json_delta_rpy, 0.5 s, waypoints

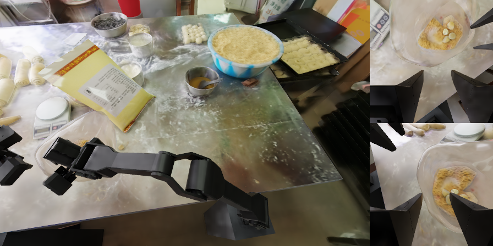R 224 139 116, 31 70 -64, 82 -54 -19, 45. L 228 258 170, 16 -14 -98, -64 -77 0, 46. Camera -17 -216 664, 54 -8 -84, -14 -99 0

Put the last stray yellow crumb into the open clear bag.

{"right": {"position": {"x": 75.3, "y": -134.0, "z": -68.4}, "rotation": {"roll": -0.6, "pitch": -9.5, "yaw": 9.9}, "grip": 0.53}, "left": {"rotation": {"roll": -0.1, "pitch": -0.1, "yaw": 0.0}, "grip": 0.53}}
